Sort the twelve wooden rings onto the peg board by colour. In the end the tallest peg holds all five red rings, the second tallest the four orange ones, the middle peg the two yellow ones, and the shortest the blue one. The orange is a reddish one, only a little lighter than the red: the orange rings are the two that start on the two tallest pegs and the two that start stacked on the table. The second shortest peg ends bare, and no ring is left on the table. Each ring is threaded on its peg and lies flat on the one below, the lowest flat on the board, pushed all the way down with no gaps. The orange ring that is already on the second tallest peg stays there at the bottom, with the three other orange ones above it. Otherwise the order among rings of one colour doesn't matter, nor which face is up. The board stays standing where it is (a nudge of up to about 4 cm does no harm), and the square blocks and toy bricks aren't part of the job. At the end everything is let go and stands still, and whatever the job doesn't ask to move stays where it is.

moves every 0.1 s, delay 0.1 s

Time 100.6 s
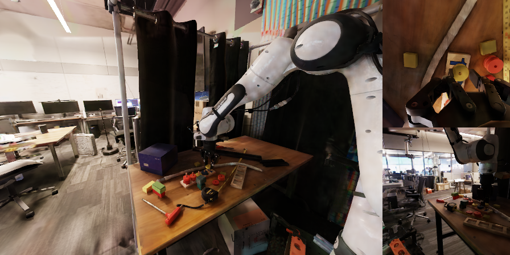C514 R521605417500600499566499425036e584477338

R460493476
R463496479
R471500488
R478502495
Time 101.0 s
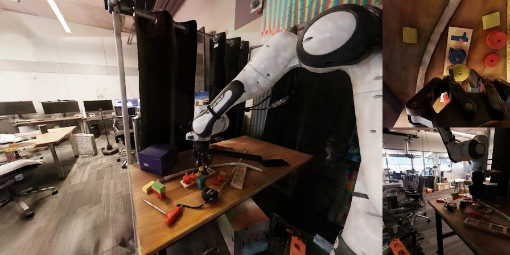C514 R510603408500600499566499425036e583477335

R486503502
R491504506
R493505508
R494505509
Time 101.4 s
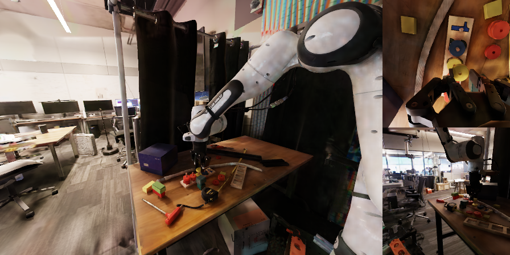C514 R508603406500600499565499424036e582477335

R494505509
R494505509
R493505509
R493504509
R494504508
R496503507
R499502505
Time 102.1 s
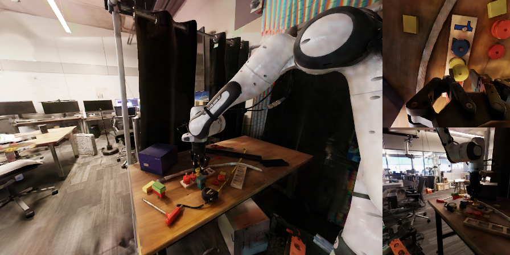C514 R507605408500600499566499425036e581478336

R501500503
R502499501
R502498499
R501499498
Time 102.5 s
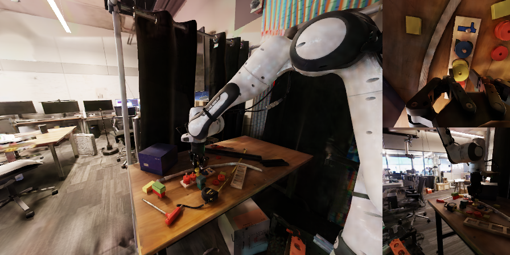C514 R507605409501600499566499425036e580479337

R501499498
R501499498
R502499499
R502499499
R502499499
R502499499
R501499499
R501499499
R501499499
R501499499
R501499499
R501499499
R501500499
R501500499
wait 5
R501501500
hold
R501502500
hold
hold
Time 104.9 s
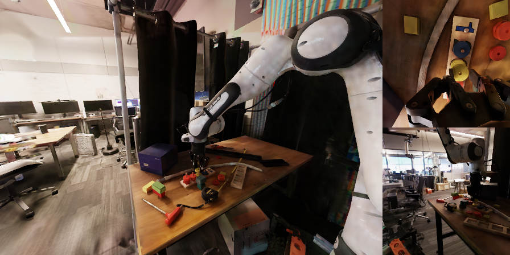C514 R507605408501600499566499425036e581478337

hold
R499501501
hold
R499502501
R499502501
R499502501
R499502501
R499502502
R499502502
R499503502
R499503502
R499504501
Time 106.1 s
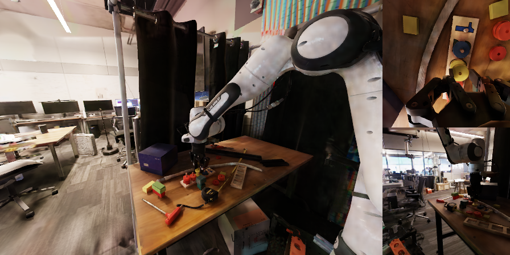C514 R507605408501600499566499425036e581478337

R499505501
R499505501
R499505501
R499505501
R499505501
R500505501
